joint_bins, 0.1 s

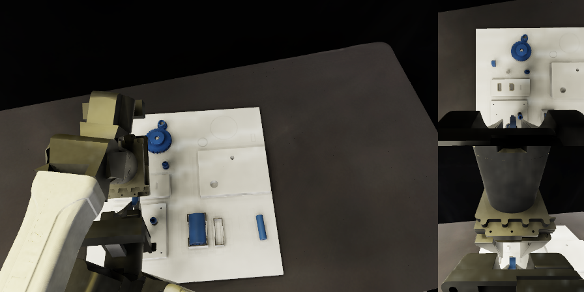R joints 59 121 79 11 67 29, 380 102 102, 96 -18 -20, -18 -98 0, 9. L joints -21 115 105 -59 -4 -10, 404 98 120, 36 -6 -93, -18 -98 -1, 32. Camera 146 -1 754, 44 -11 -89, -25 -97 -1

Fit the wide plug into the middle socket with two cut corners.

128 128 128 128 128 128 0 128 127 125 130 128 128 112
